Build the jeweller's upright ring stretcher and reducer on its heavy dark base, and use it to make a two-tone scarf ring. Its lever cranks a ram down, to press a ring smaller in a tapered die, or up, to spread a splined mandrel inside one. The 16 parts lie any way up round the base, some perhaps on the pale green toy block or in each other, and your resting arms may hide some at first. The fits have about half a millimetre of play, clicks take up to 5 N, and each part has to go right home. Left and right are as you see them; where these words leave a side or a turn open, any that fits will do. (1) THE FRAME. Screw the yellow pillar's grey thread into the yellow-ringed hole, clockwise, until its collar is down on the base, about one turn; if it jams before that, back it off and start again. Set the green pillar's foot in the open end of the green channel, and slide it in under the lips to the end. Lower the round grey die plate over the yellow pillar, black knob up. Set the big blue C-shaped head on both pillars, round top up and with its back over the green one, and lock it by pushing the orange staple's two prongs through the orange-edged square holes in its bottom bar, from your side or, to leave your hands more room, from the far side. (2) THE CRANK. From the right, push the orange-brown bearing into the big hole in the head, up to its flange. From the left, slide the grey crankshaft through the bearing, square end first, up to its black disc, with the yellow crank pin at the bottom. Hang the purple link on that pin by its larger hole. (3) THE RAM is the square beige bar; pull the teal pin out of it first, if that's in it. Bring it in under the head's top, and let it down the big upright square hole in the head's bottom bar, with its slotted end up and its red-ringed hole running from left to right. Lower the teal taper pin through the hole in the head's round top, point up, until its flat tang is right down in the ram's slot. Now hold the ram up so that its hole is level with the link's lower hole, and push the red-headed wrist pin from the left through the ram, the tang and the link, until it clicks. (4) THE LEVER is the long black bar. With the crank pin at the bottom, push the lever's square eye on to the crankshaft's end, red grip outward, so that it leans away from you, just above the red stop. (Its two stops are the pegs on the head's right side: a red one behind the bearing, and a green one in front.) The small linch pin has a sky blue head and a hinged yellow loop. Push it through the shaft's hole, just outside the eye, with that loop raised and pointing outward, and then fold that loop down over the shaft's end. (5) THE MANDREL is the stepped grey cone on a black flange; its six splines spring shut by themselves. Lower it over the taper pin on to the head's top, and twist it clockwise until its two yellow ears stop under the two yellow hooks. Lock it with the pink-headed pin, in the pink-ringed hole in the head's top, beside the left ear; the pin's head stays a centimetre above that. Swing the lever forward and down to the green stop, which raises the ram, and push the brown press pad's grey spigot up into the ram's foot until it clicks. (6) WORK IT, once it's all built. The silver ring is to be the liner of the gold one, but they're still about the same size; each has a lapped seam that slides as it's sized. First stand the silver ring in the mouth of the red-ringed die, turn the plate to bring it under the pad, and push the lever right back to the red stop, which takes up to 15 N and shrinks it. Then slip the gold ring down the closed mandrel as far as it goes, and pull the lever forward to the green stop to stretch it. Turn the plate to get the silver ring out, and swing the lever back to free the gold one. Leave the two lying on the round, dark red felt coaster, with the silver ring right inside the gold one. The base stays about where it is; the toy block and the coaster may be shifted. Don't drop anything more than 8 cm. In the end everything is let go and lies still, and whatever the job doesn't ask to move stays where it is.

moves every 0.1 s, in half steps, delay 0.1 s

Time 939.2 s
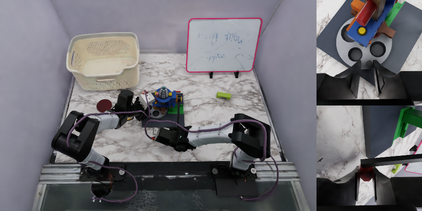C560 R534725343500577564502436577024 L493720368572553545554499416026

L499506496
L499504496
hold
hold
L494490495
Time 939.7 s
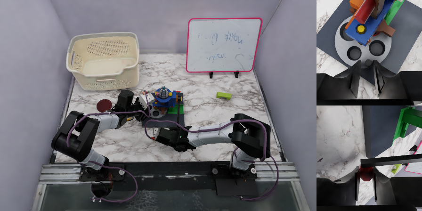C560 R534725343500577564502436577024 L493721368571554544554498416026

L487478489
L482468486498498501500
L478456484
L483466490
L488480494
